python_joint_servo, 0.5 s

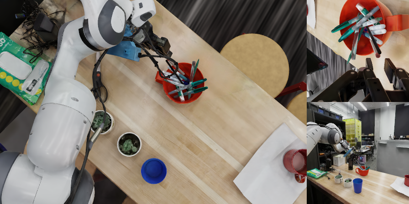R joints 12 47 13 -69 -52 100 27, 734 97 139, 13 -66 -74, -16 73 -67, 26. Camera 498 -44 1159, 9 7 -99, 63 -78 0
arm.servo_j([0.207, 0.814, 0.226, -1.210, -0.912, 1.748, 0.466])
arm.gripper.move(0.026)

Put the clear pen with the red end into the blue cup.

arm.servo_j([0.203, 0.828, 0.238, -1.192, -0.908, 1.732, 0.466])
